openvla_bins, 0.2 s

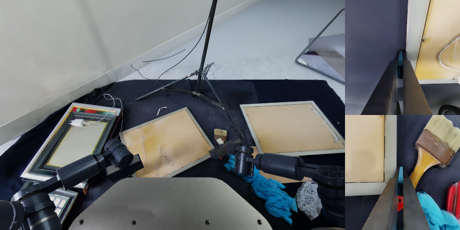R 263 196 979, -13 17 98, 90 -40 19, 0. L -216 338 873, 7 70 71, 90 -35 26, 0. Base. Camera 921, 1 -59 -81

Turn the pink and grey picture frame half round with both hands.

128 124 131 135 125 124 0 132 131 126 125 126 123 0 128 128 128
